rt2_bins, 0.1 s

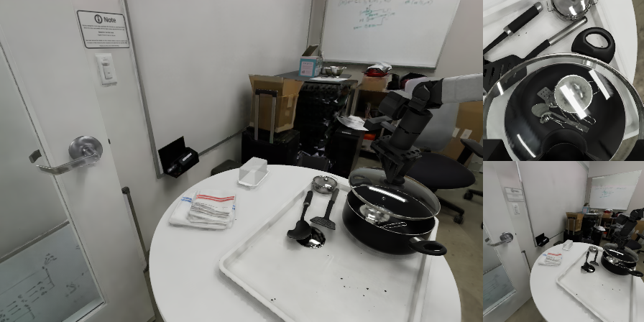R 445 -166 215, 22 -8 -97, -33 -94 1, 42. Camera 346 590 579, 62 -64 -46, -71 -70 1

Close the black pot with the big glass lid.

0 128 127 126 127 129 127 255
